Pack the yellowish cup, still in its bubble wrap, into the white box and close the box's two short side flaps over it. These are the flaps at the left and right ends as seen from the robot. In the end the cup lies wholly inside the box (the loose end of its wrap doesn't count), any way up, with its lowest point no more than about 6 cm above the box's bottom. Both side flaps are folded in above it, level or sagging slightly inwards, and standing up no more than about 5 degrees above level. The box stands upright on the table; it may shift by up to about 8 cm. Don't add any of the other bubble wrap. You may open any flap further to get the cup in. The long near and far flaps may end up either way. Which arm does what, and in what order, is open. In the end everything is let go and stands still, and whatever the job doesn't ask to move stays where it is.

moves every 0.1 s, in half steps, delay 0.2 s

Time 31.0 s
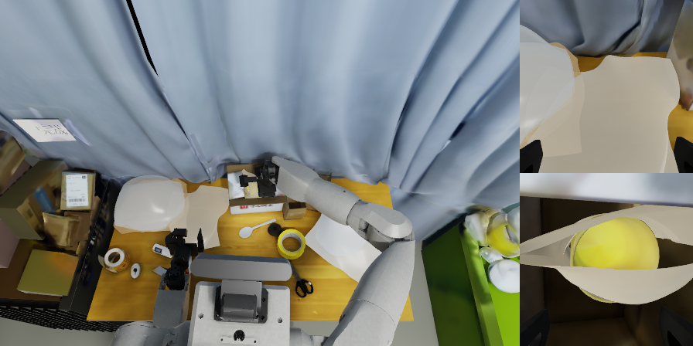C561 R504815415479596519486478596075e597741335 L435814368504537593600499496089e434800209

R571438507497496497500
R566470505490496498500
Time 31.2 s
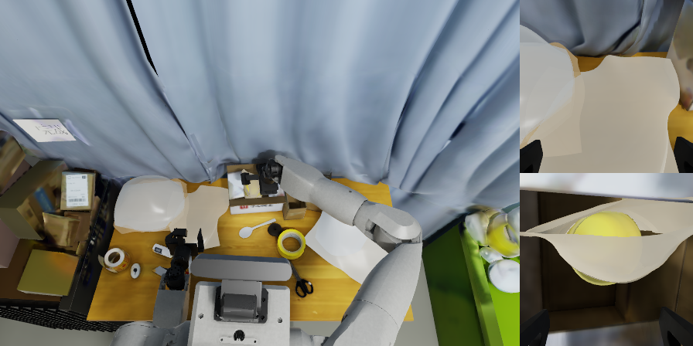C561 R506807415477595524486473595075e601738334 L435814368504537593600499496089e434800209

R553486505490496498500
R528496505495498498500
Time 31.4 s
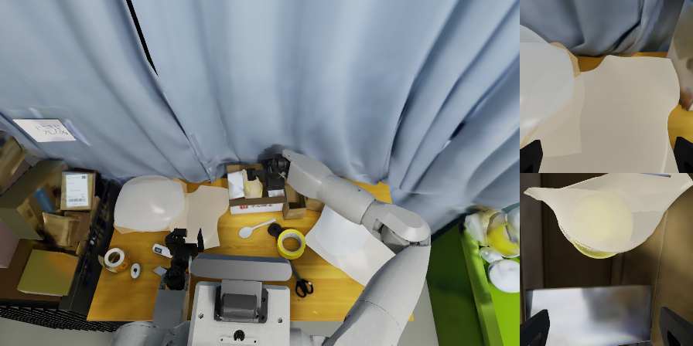C561 R512801416478595522485475596075e605735333 L435814368504537593600499496089e434800209

R509500500
hold
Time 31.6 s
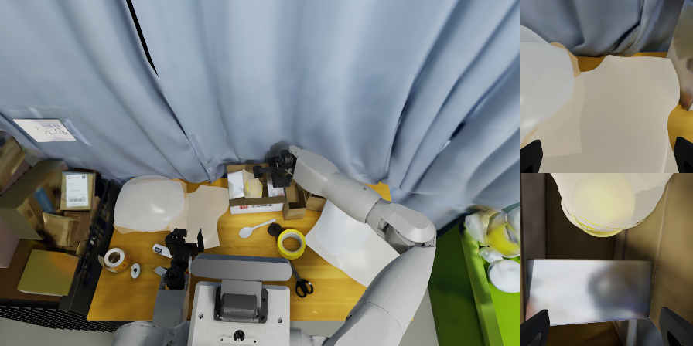C561 R517800417478596519484477596075e606733332 L435814368504537593600499496089e434800209

hold
hold
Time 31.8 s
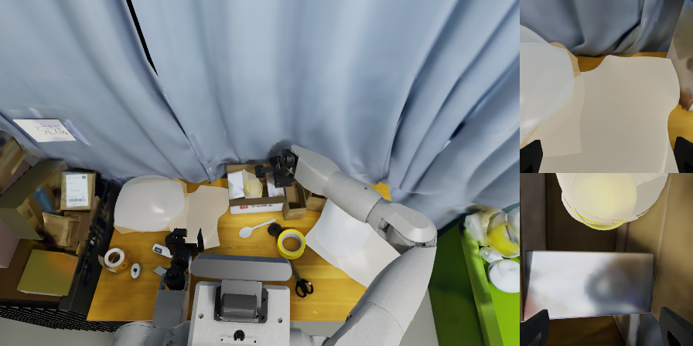C561 R518800417479596519484478596075e607733332 L435814368504537593600499496089e434800209

R485486496500500500460
R471474493503500501460
R445456490507502501460
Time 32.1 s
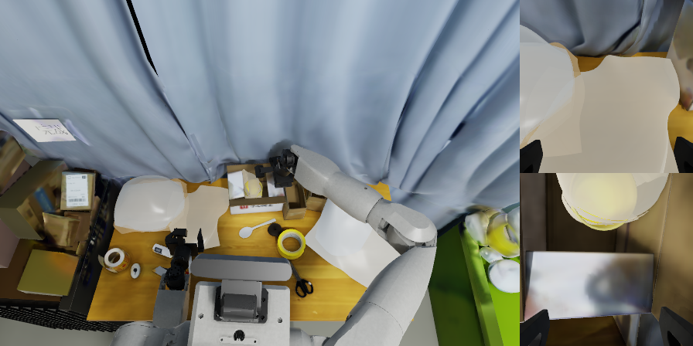C561 R518800417479596518484478596068e607733332 L435814368504537593600499496089e434800209

R424446488508502503460
R415458487508498503475
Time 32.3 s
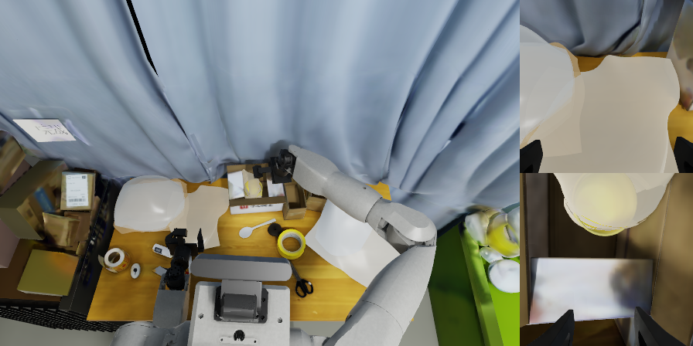C561 R515798416479596519484477596033e606732333 L435814368504537593600499496089e434800209

R415478487507498501493
R431492487504500500500
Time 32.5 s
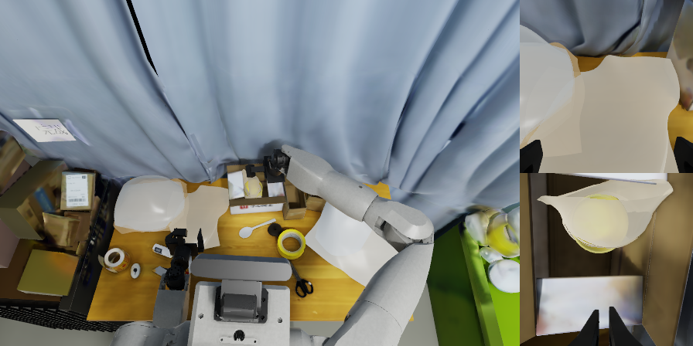C561 R508793414478595522485474596003e604732334 L435814368504537593600499496089e434800209

R431508483
R429522484
